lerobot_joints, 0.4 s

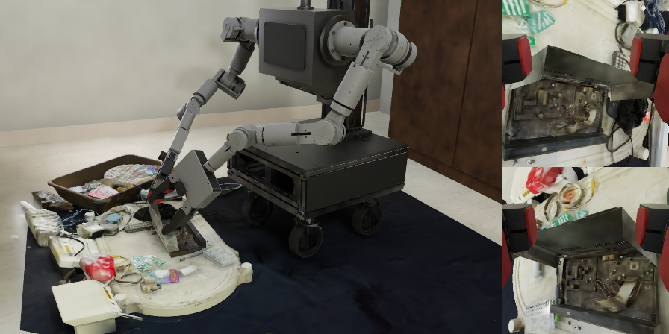R joints 96 -56 51 77 -110 14 13, 583 -279 177, 65 45 -62, -8 -77 -64, 106. L joints -112 -103 150 -58 -13 36 -65, 632 -103 173, 38 -59 -71, -5 -78 62, 106. Torso joints 103. Base. Camera 1266 1439 953, -52 -78 -34, -83 55 0
{"right_j1.pos": 96.3, "right_j2.pos": -55.7, "right_j3.pos": 51.0, "right_j4.pos": 76.5, "right_j5.pos": -110.4, "right_j6.pos": 13.8, "right_j7.pos": 13.0, "right_grip.pos": 100, "left_j1.pos": -111.9, "left_j2.pos": -102.6, "left_j3.pos": 150.0, "left_j4.pos": -57.9, "left_j5.pos": -12.8, "left_j6.pos": 35.6, "left_j7.pos": -65.4, "left_grip.pos": 100, "t1.pos": 103.4, "forward.pos": 0.0, "left.pos": 0.0, "turn_left.pos": 0.0}

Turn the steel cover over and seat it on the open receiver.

{"right_j1.pos": 92.8, "right_j2.pos": -55.7, "right_j3.pos": 52.0, "right_j4.pos": 78.4, "right_j5.pos": -113.0, "right_j6.pos": 12.6, "right_j7.pos": 14.0, "right_grip.pos": 100, "left_j1.pos": -108.1, "left_j2.pos": -101.4, "left_j3.pos": 149.6, "left_j4.pos": -63.5, "left_j5.pos": -9.0, "left_j6.pos": 38.2, "left_j7.pos": -66.7, "left_grip.pos": 100, "t1.pos": 103.4, "forward.pos": 0.1, "left.pos": -0.1, "turn_left.pos": 0.0}
